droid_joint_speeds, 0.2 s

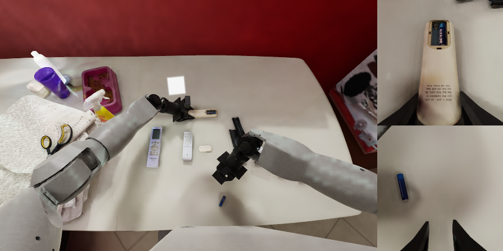R joints -24 -47 66 107 16 -5 73, 292 -69 65, -38 34 -86, 72 69 -4, 25. L joints 36 28 -61 -55 18 -10 51, 608 42 12, 6 -82 -57, -100 -4 -5, 44. Torso joints -178. Base. Head 0 65. Camera 161 58 810, 43 0 -90, 0 -100 0

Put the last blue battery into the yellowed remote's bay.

[0.08, -0.09, 0.18, 0.19, 0.14, 0.10, 0.00, 0.71, 0.00, 0.00, 0.00, 0.00, 0.00, 0.00, 0.00, 1.00, 0.000, 0.000, 0.000, 0.00, 0.00, 0.00]
